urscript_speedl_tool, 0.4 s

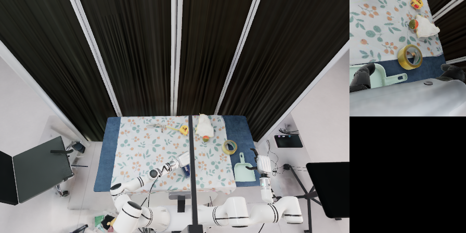R 488 1165 438, -53 63 58, 21 -56 80, 106, tips -5 66 143, -9 160 139, -19 85 83, -35 87 75, -51 85 66. L 100 1305 455, 22 97 4, 88 -22 42, 77, tips 3 77 137, 15 142 144, 24 79 93, 38 81 81, 52 81 67. Camera 1362, 1 84 54, 100 -1 0

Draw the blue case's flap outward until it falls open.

speedl(in_tool([0.000, 0.000, 0.000, 0.00, 0.00, 0.00]), a=5) # right
rq_move(0) # right
set_thumb([0.000, 0.000, 0.000]) # right
set_index([0.000, 0.000, 0.000]) # right
set_middle([0.000, 0.000, 0.000]) # right
set_ring([0.000, 0.000, 0.000]) # right
set_little([0.000, 0.000, 0.000]) # right
speedl(in_tool([0.002, -0.003, 0.005, 0.00, 0.00, 0.00]), a=5) # left
rq_move(50) # left
set_thumb([0.000, 0.000, 0.000]) # left
set_index([0.000, 0.000, 0.000]) # left
set_middle([0.000, 0.000, 0.000]) # left
set_ring([0.000, 0.000, 0.000]) # left
set_little([0.000, 0.000, 0.000]) # left
